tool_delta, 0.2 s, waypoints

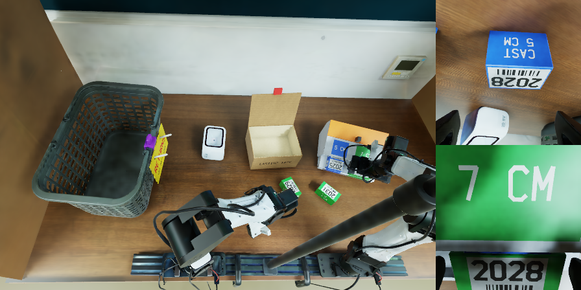R 597 879 454, 10 92 38, 96 1 -27, 97. L 107 850 306, -28 84 46, -85 0 -52, 75. Camera 940, 3 84 54, 100 -4 0

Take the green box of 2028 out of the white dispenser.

R499500514500500501501 L500500500500500500501
